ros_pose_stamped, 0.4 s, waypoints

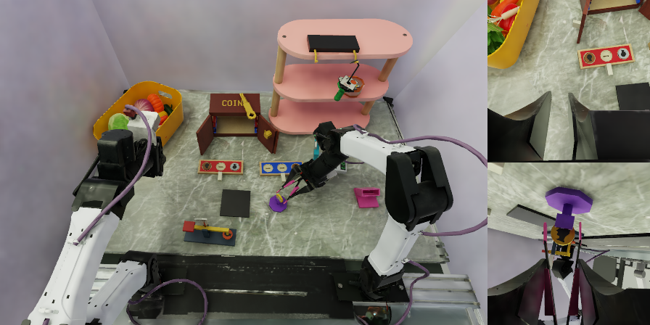R 261 -96 85, -18 54 -82, -81 -56 -19, 36. L 271 277 233, 86 -13 -50, -15 -99 1, 18. Camera -144 44 846, 55 1 -83, 2 -100 1
right_pose: {position: {x: 0.2606, y: -0.0961, z: 0.0847}, orientation: {x: -0.857, y: 0.421, z: 0.208, w: 0.212}}
right_gripper: {position: 0.0359}
left_pose: {position: {x: 0.2708, y: 0.2767, z: 0.2330}, orientation: {x: 0.864, y: -0.062, z: 0.498, w: 0.041}}
left_gripper: {position: 0.0185}

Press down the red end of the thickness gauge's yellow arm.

right_pose: {position: {x: 0.2557, y: -0.0919, z: 0.0889}, orientation: {x: -0.861, y: 0.416, z: 0.204, w: 0.212}}
right_gripper: {position: 0.0349}
left_pose: {position: {x: 0.2711, y: 0.2767, z: 0.2333}, orientation: {x: 0.866, y: -0.058, z: 0.495, w: 0.039}}
left_gripper: {position: 0.0180}
